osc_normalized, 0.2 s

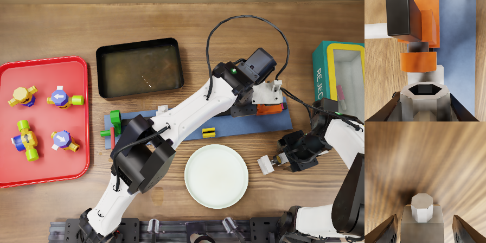R 196 -262 21, -11 26 -96, -94 -35 1, 50. L 340 -148 108, 17 -34 -93, -98 -10 -14, 36. Camera 24 35 906, 31 0 -95, -1 -100 0

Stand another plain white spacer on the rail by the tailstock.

[0.000, 0.000, 0.000, 0.000, 0.000, 0.000, -0.03, 0.001, 0.002, -0.037, 0.000, 0.000, 0.000, 0.47]
